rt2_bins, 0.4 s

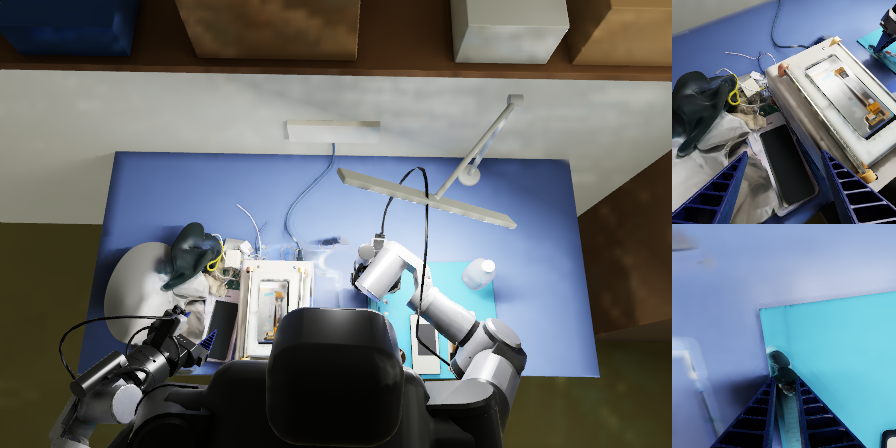R 317 -124 19, 14 2 -99, -7 -100 -3, 21. L 192 278 190, 63 -39 -67, -51 -86 2, 73. Camera 50 -23 1340, 32 0 -95, 2 -100 0

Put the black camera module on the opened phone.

0 122 123 143 128 128 128 227 128 128 128 128 128 128 77
